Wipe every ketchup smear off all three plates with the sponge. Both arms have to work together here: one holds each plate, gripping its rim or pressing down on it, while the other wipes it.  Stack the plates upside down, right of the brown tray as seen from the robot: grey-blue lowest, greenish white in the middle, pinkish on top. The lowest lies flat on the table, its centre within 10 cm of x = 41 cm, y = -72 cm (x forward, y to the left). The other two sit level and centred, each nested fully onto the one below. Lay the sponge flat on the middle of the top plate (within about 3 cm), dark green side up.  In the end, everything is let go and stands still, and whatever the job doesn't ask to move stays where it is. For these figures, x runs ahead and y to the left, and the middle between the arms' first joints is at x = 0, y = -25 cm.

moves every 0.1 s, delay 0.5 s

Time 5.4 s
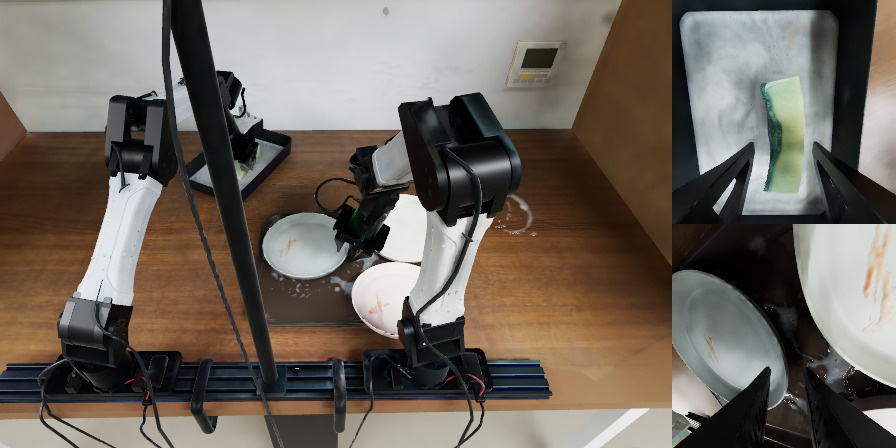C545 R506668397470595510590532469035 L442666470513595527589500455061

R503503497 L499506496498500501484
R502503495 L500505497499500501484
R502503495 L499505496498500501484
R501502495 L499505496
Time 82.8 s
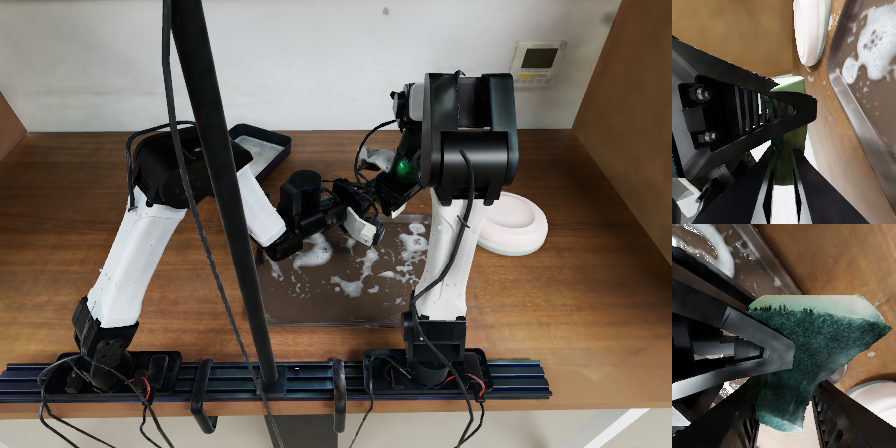C545 R530650412487599506564504577044 L523644420580507559487599507017

L500511499
R501498501 L500511498
L500511498
L499511499
L499511499
L499511499
L499511498
L499511498
L499511498
L500505499499500501529
L500499499500500500529
R501499501 L500499499500500500521
R507499506503503498490 L499499497
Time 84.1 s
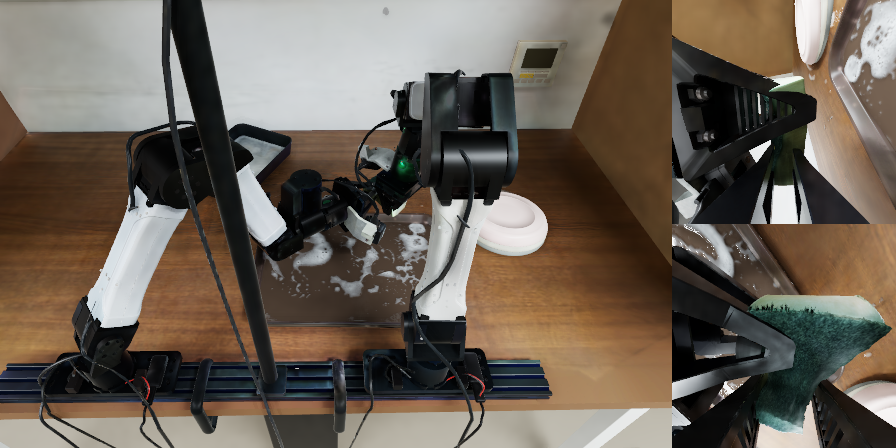C545 R530649412487599506563503577044 L524643420580506560487599507017

R516499512502504497490 L494499491
R521500518502504497490 L488500485
R536500528501502496490 L477499476499504501500
R549502532500500495490 L469497468498506501500
R567503525500496494490 L470493462494513504500
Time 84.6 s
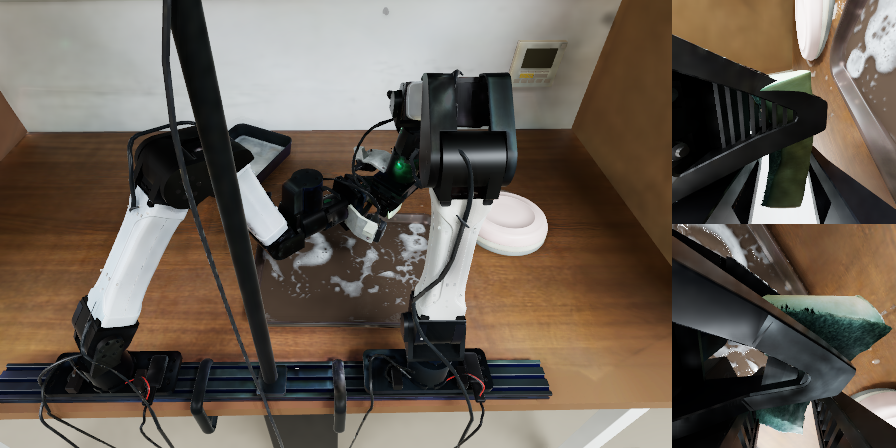C545 R527649411484599504560507580044 L523643422578506562487599507045

R577502514501491492490 L473491460490519506500
R582504503499487490490 L481487462489522505500
R583505501498484489490 L487485461489524503500
R584505501498483489490 L493490465492521501500
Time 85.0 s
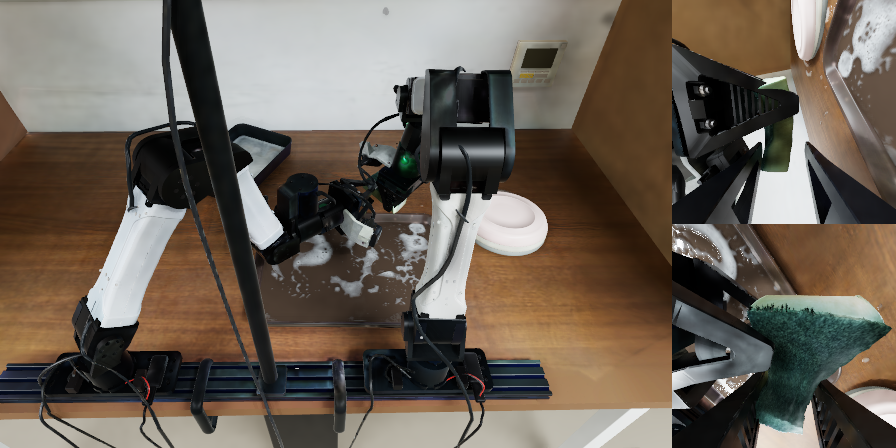C545 R536649419485599505561506579044 L517646416578511561484599504045

R585506499497483489490 L494492469494518500500
R584506498497483489490 L496495474496513499500
R584506497496483489490 L495495478498510499500
R575506496496485490490 L495495481499508499500
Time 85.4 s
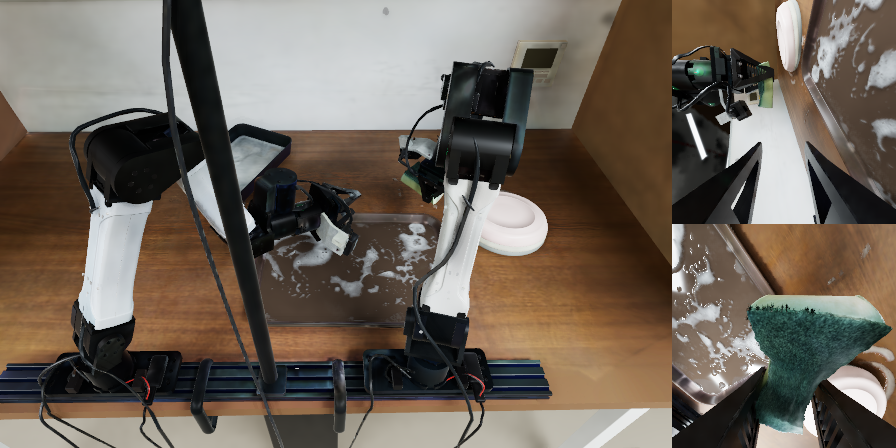C545 R560649422489599504554503584044 L511645410584524548475597494045

R568507495496487490490 L495495483499507499500
R550506494496490492490 L495496484499506499500
R537506494496492493490 L494496485499506499500
R524505494496495495490 L496496488499505499500
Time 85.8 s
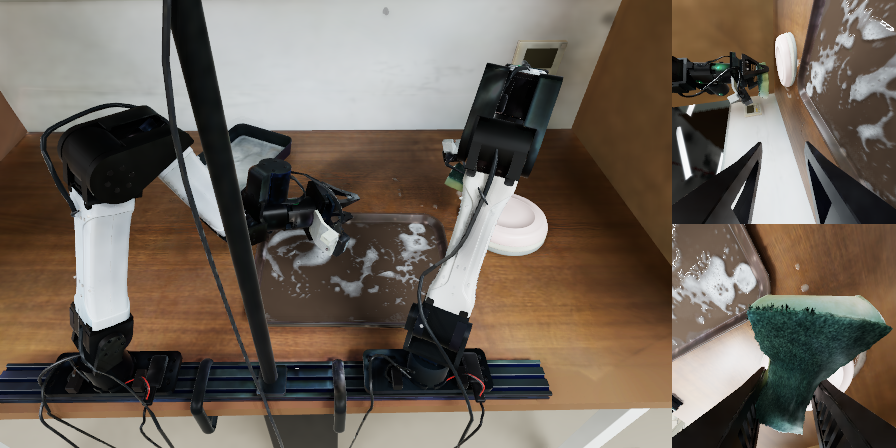C545 R582649423495600502543500590044 L511644407587526541474596493045

R517505494496498496490 L498497492500503499500
R514505493496501497490 L499500496
R513505494496502497490 L500501498
R513505494497502497490
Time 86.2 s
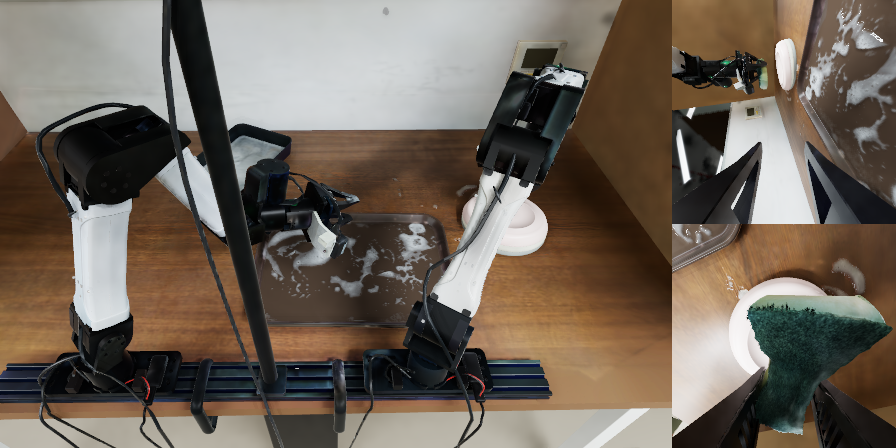C545 R598650423501600502531498595044 L510643404589526537475596493045

R513506494497502497490
R511505494497502497490
R508503497498502498490
R504501500
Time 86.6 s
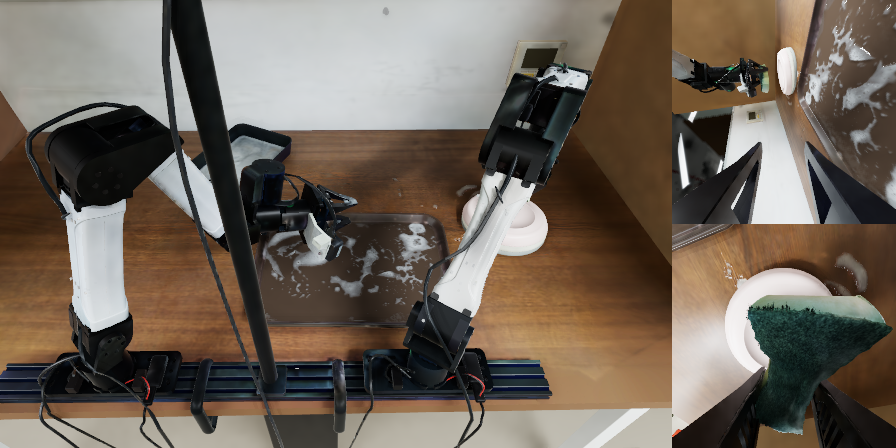C545 R598650423501600502529498596044 L509643402590526535475597493045

hold
hold
hold
R499504500499500501490
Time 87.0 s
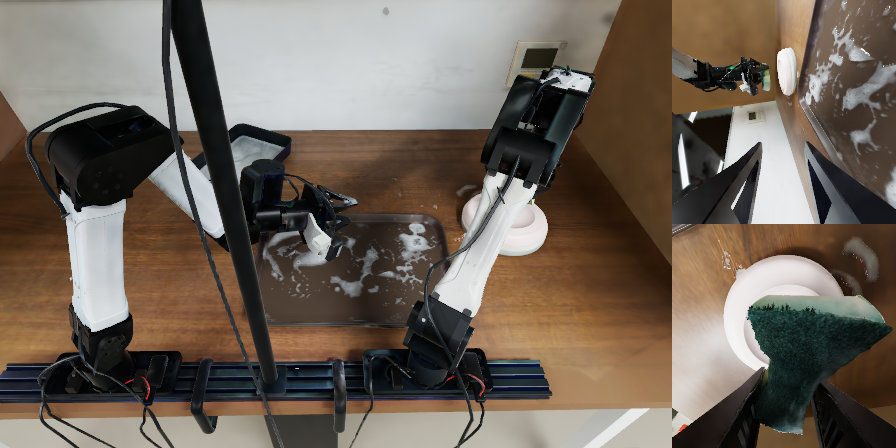C545 R601651422503600499530500595044 L509643402590526535475597493045

R499509499
R498516498497501503490
R497522496495501504490
R497525495495500504490
R498522497496500503490
R498514497497500502490
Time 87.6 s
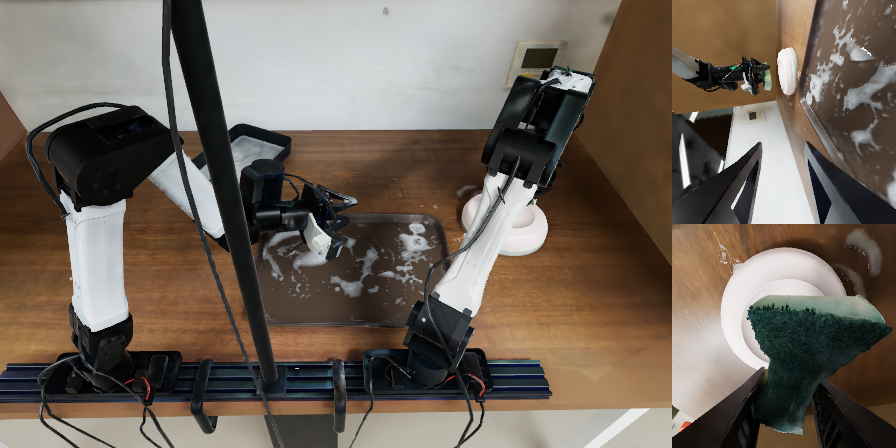C545 R602652422503600498530501595044 L509643403590526535475597493045

R498512497497500502490
R499508498
R500504499
R500501501500500500527
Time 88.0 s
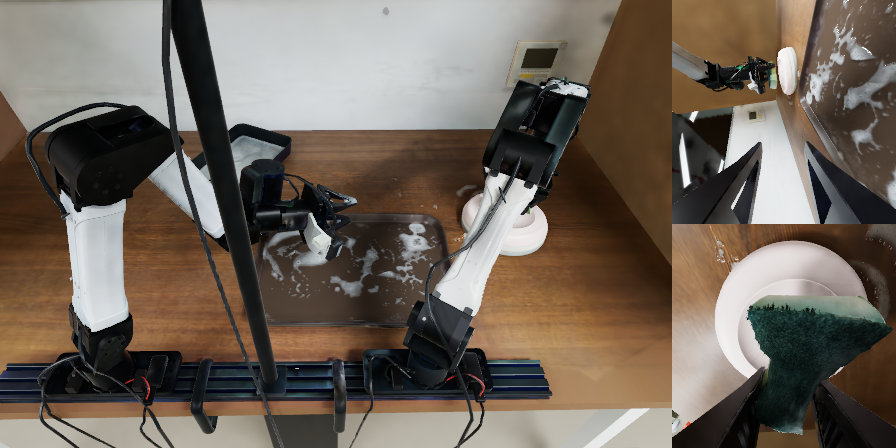C545 R601658421500600493530507595044 L509643403590526536475597493045

R501500501501500500527
R500501501500500500522
R500501500
hold
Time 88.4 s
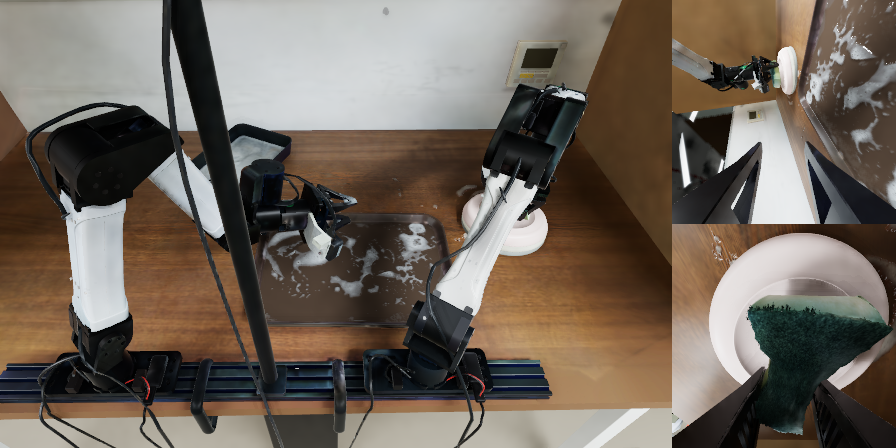C545 R601661420498600491530509595044 L509643403590526536475597493045

hold
hold
hold
R500491500
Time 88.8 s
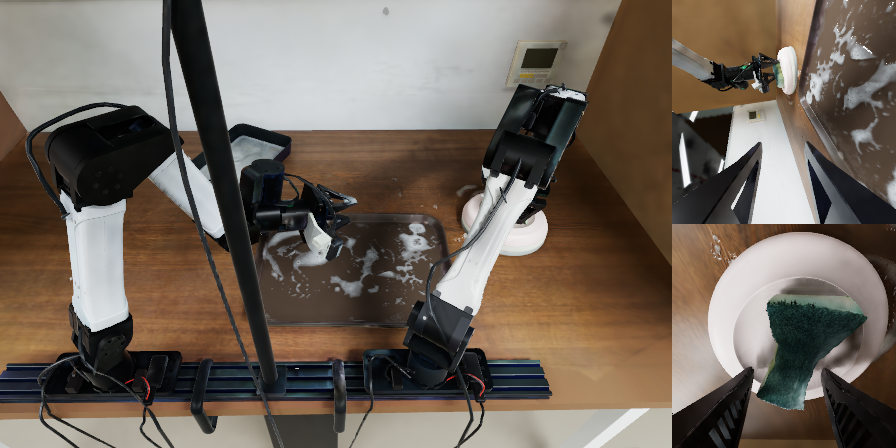C545 R601661421499600491530509595069 L509643403590526536475597493045

R500480502
R499467501501500500496
R498460500
R489471487504500499472
R483482476507500498474
R475488463507500499464
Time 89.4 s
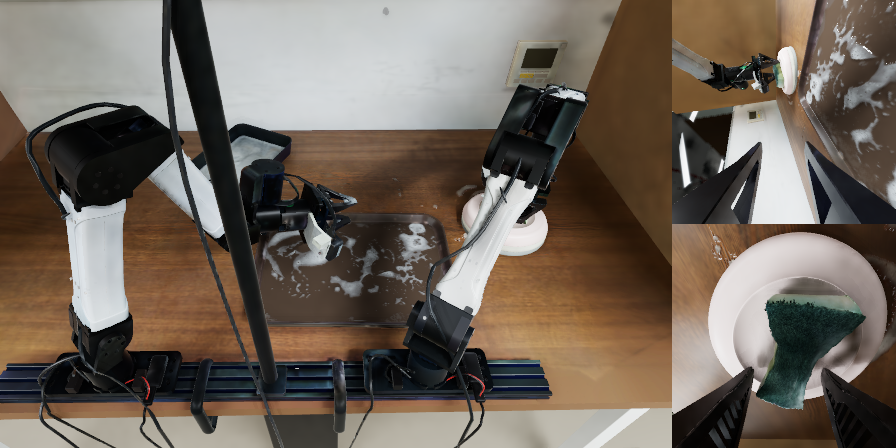C545 R601658421498600490530510595069 L509643403590526536475597493045

R473487460508500499475
R479497470507499500479
R483508477504499501490
R488511486502499502490
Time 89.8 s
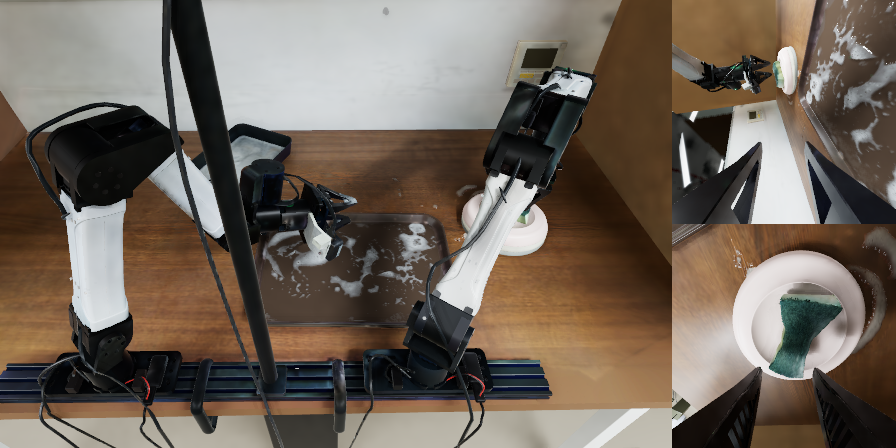C545 R599653418499600492530508595041 L509643403590526536475597493045

R489509488501499503500
R492500494502498502500
R493496496503498501500
R493494497503498501500
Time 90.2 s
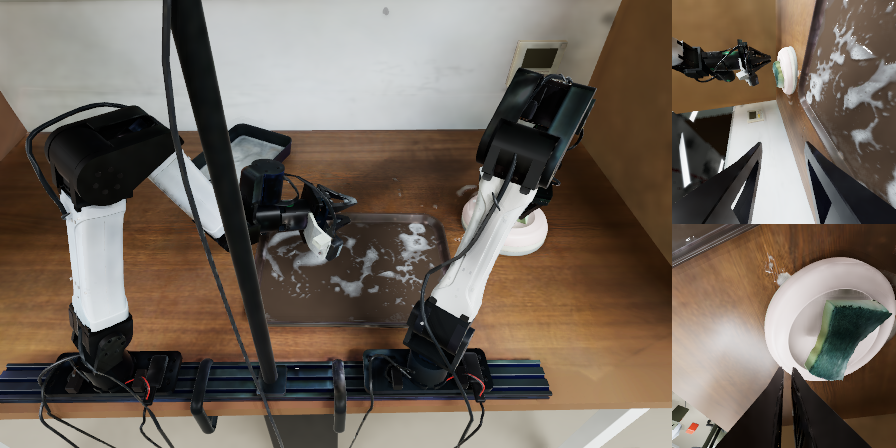C545 R595654408502600498532501595004 L509643403590526536475597493045

R493493497
R493492497
R494492497
R495493499
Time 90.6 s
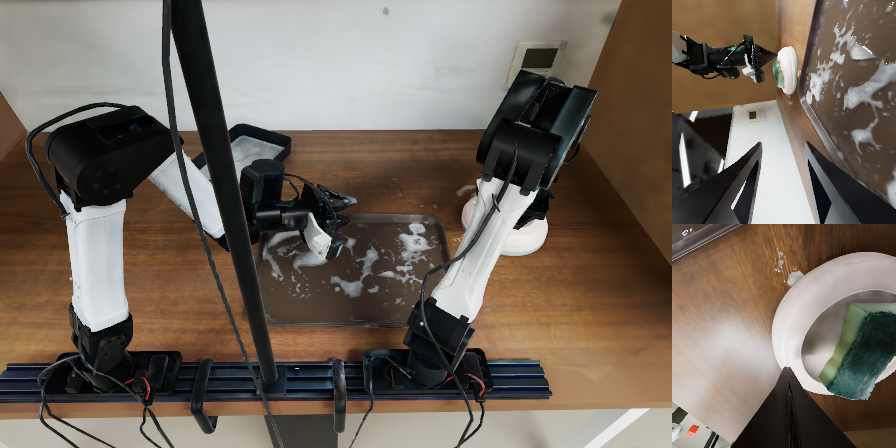C545 R594658405500600497531503595000 L509643403590526536475597493045

R497496500
R498499499
hold
hold
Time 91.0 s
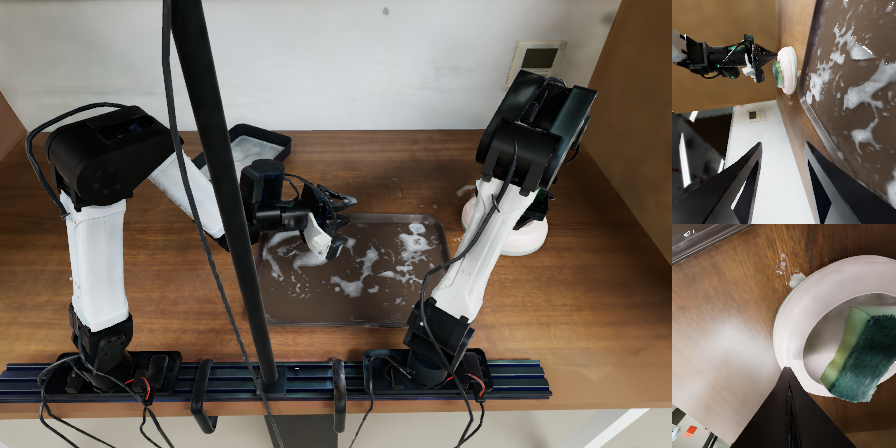C545 R593657405500600498531502595000 L509643403590526536475597493045

hold
hold
R501504500
R501508499
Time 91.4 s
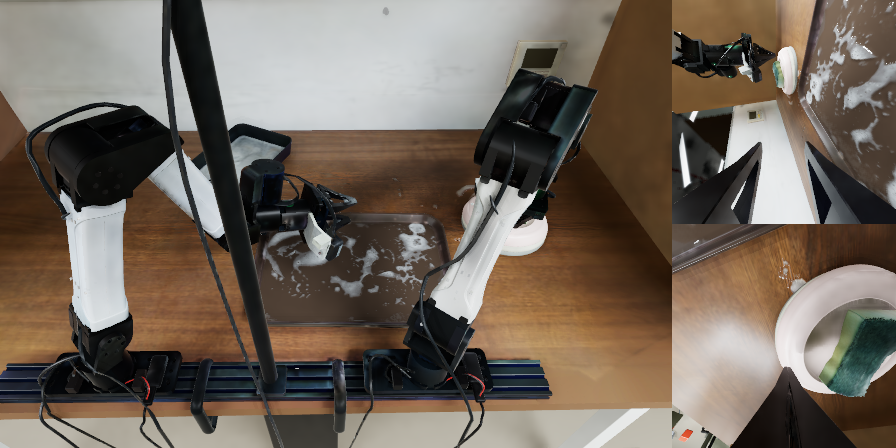C545 R592656405499600499530501595000 L509643403590526536475597493045

R501511499
R500514498
R500513498
R499513497
R499511497
R499510497
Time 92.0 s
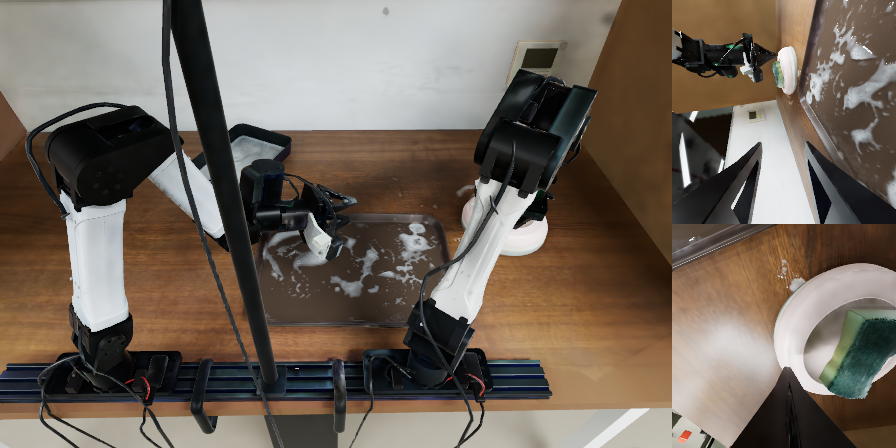C545 R592657405500600500530500595000 L509643403590526536475597493045

R499509497
R499508498
R499507499
R499506499
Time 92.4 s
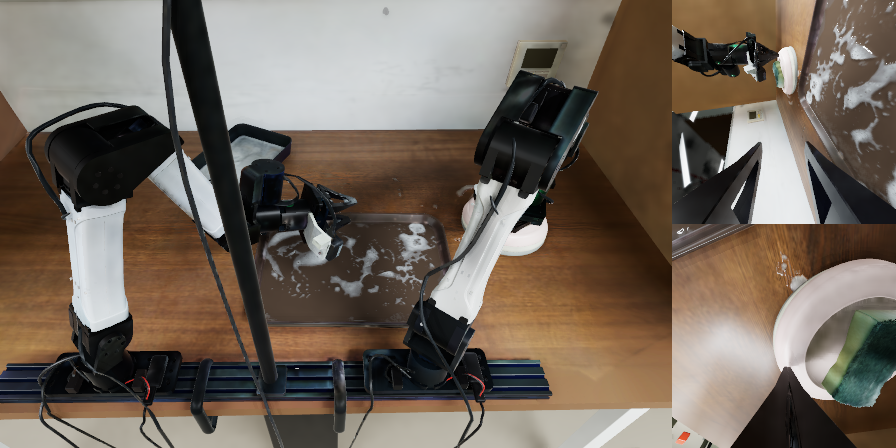C545 R592659405500600501530499595000 L509643403590526536475597493045

R499506499
R499506499
R500506499
R499506499
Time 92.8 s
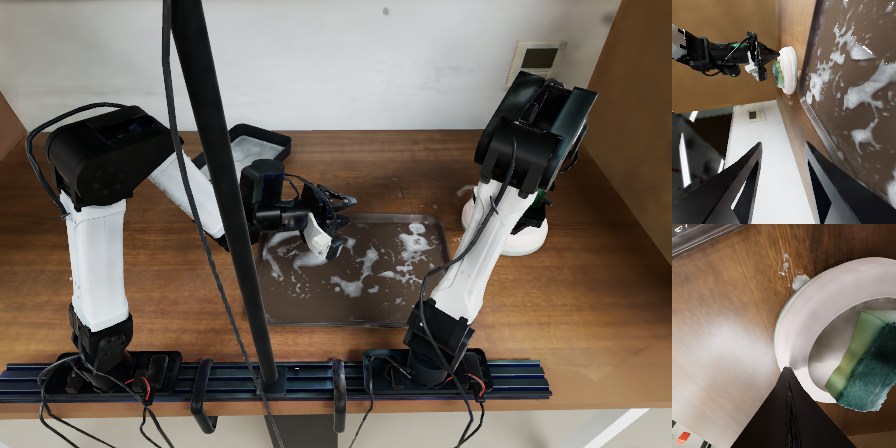C545 R592660404500600500530499595000 L509643403590526536475597493045

R499505499
R500504499
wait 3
R500503499
R500505499
R500506498
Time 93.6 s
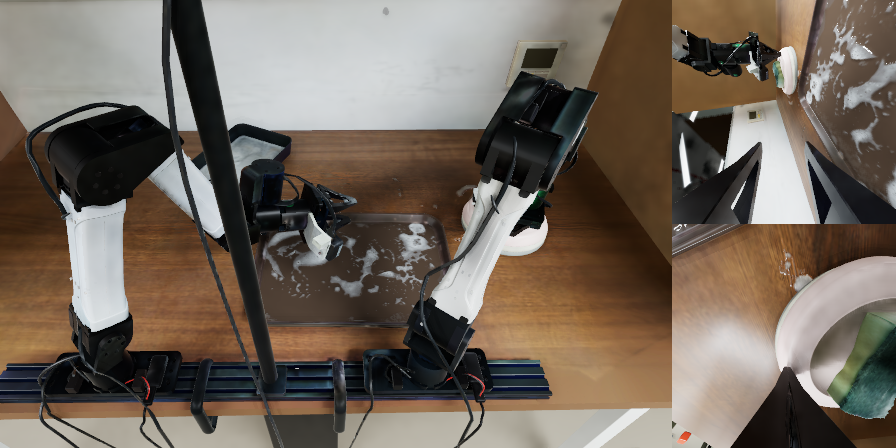C545 R592661404499600500530501595000 L509643403590526536475597493045

R499507498
R499505498
R499504498
R499504499
R499504499
R499503499
R499503499
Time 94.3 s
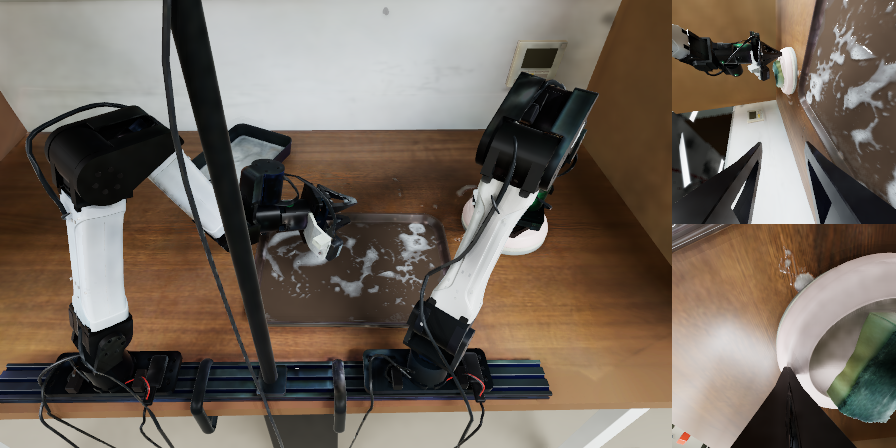C545 R592662404500600500530500595000 L509643403590526536475597493045

R499502499
R499502499
R499502499
hold
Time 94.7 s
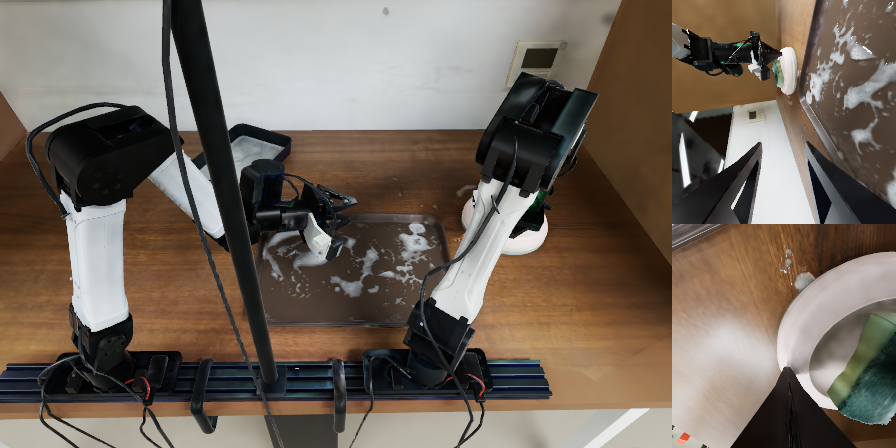C545 R592662404500600500530501595000 L509643403590526536475597493045

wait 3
R500496501
R501494502
R501494503
R501491503
R501489503
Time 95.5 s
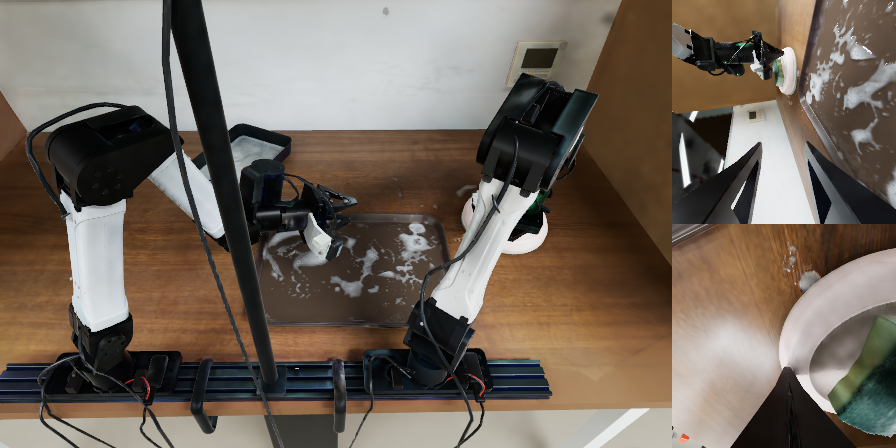C545 R592664403499600498530502595000 L509643403590526536475597493045

R502484505
R503479505
R505466508503500498500
R507454512504500496500
R508454513505500495500
R508458513506500495500
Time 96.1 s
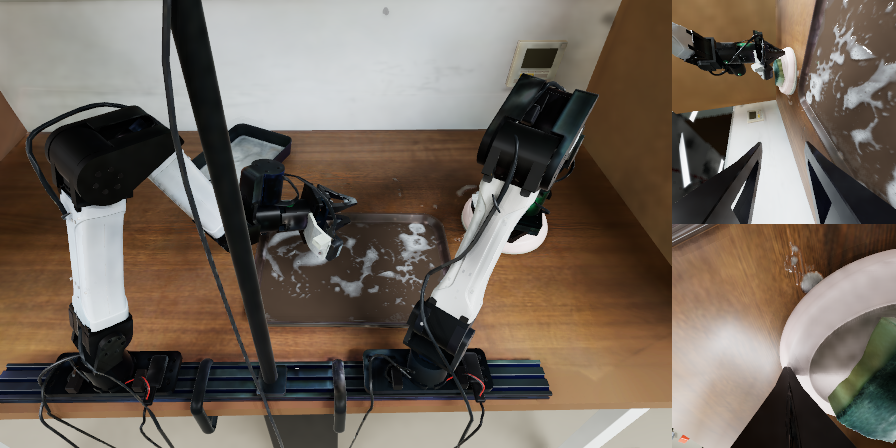C545 R591665402498600497530503595000 L509643403590526536475597493045

R507469510505501495500
R505477508505501496500
R504481507505501496500
R504481507504500496500
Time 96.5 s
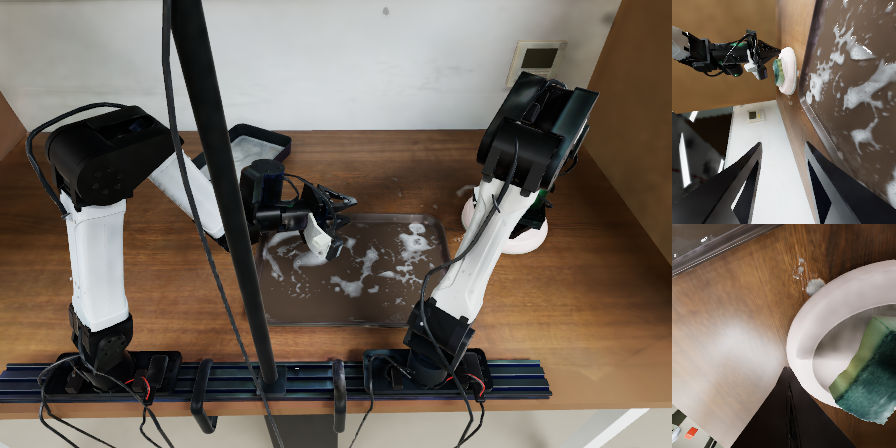C545 R591657402496600495530506595000 L509643403590526536475597493045

R504481507504500496500
R504481507504501496500
R504484506504501496500
R502489504503501498500
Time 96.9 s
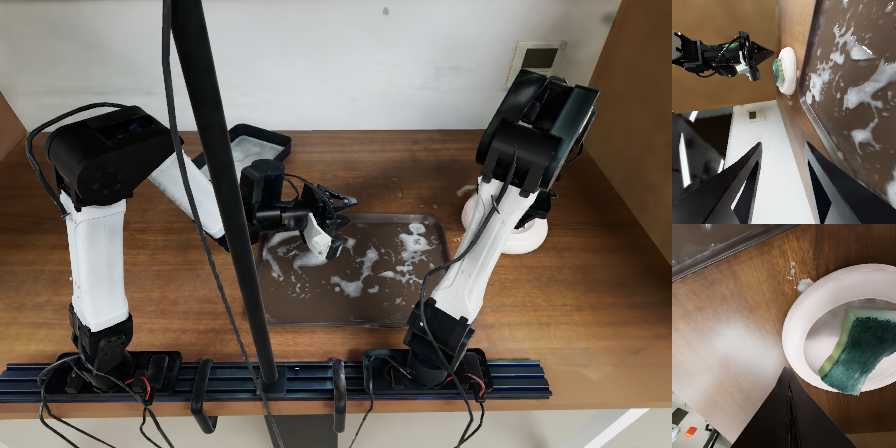C545 R592655403497600496530505595000 L509643403590526536475597493045

R500496501
hold
hold
hold
R502500510502499499500
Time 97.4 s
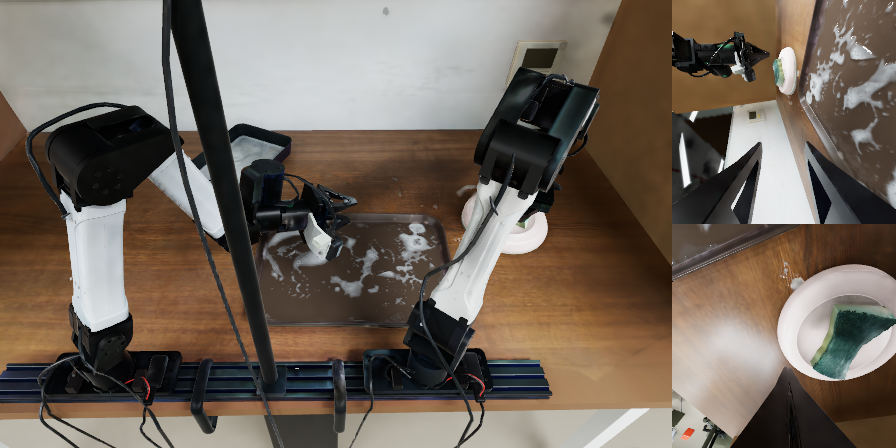C545 R593650405500600500531500595000 L509643403590526536475597493045

R504500519504499499500
R508499537508498497500
R510503549511497498500
R511509556511497498500
R510513556511497499500
R510519550509498500500
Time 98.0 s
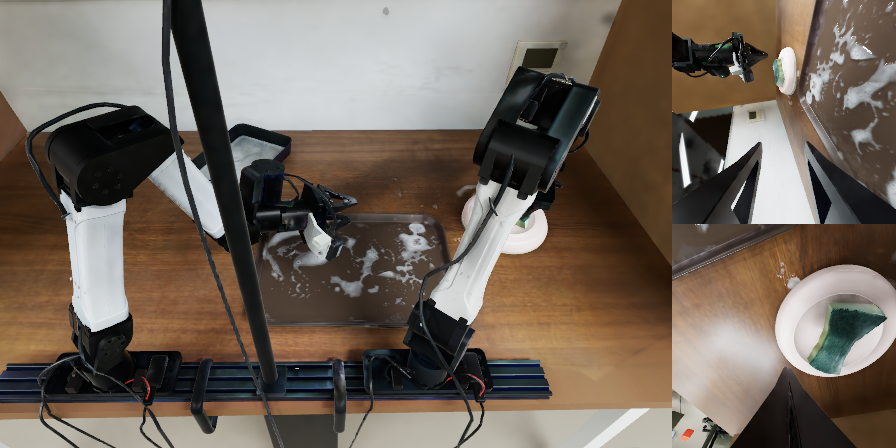C545 R594647408502600504530496595000 L509643403590526536475597493045

R509526545507498501500
R506534532503499502500
R503540522
R501536512498500503500
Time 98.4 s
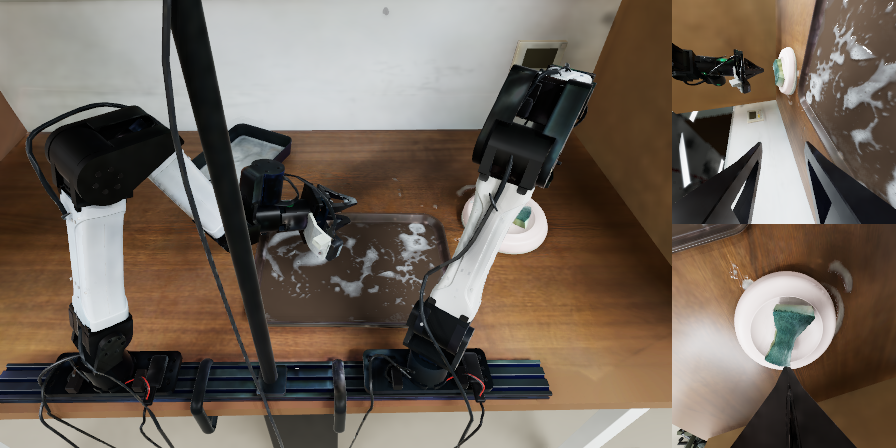C545 R598645424507598518526481595000 L509643403590526536475597493045

R501529508498500502500
R501521505
R501517504
R501516503
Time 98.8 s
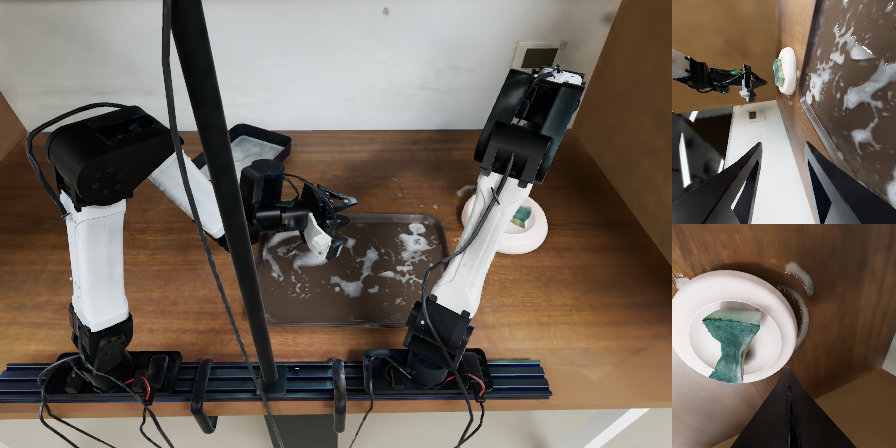C545 R600650436508596525524473593000 L509643403590526536475597493045

R500517503
R500517502
R500517502
R499515501
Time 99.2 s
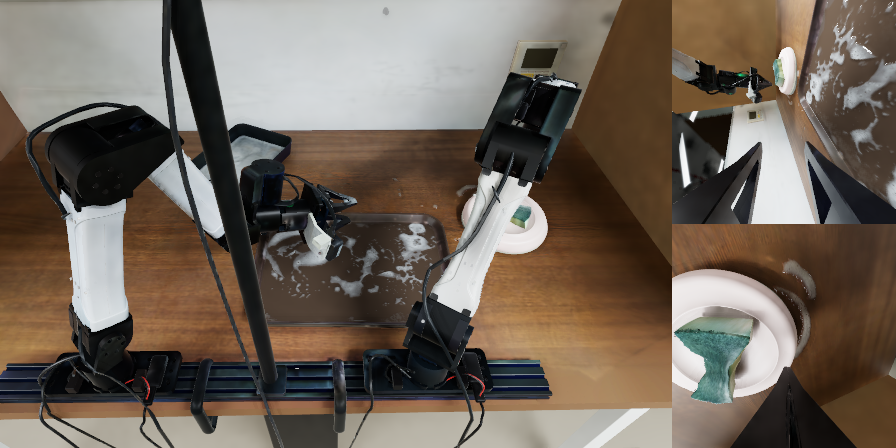C545 R600653438508596525525474593000 L509643403590526536475597493045

R500509501
R500503501
hold
hold
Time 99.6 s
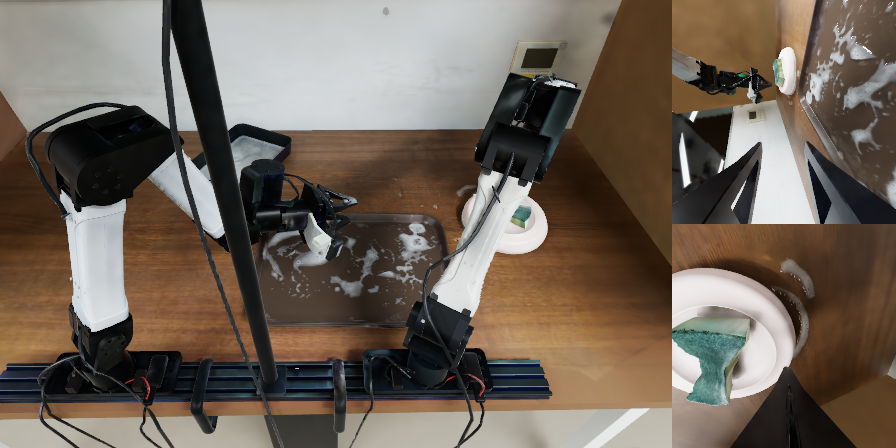C545 R600655438508597525525474593000 L509643403590526536475597493045

hold
hold
R500502503
R500505505
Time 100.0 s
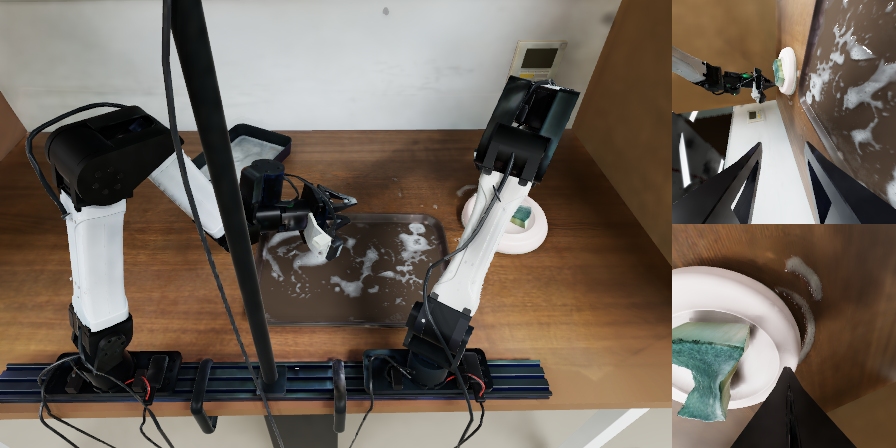C545 R600657438507597524525475594000 L509643403590526536475597493045

R500508507
R500510507
R500509506
R501507505
R501506504
R502506504
R501505503
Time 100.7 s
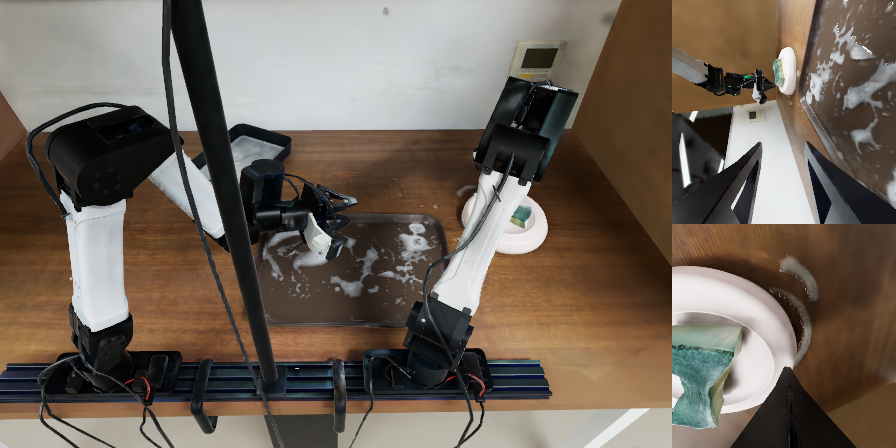C545 R600659441507597524525475594000 L509643403590526536475597493045

R501505503
R500504502
R500503500
R500503499
